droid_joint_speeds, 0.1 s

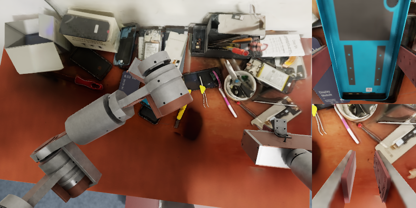R joints 142 -83 -124 -110 30 130 48, 411 -188 142, 35 0 -94, -1 -100 0, 20. L joints -127 -102 145 -75 -19 106 -33, 534 122 47, 8 7 -99, -42 -90 -10, 76. Camera 399 61 661, 11 9 -99, 9 -99 -8

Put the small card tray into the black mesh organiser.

[0.00, 0.00, 0.00, 0.00, 0.00, 0.00, 0.00, 0.78, -0.01, -0.01, 0.00, 0.06, -0.01, -0.02, 0.03, 0.16]
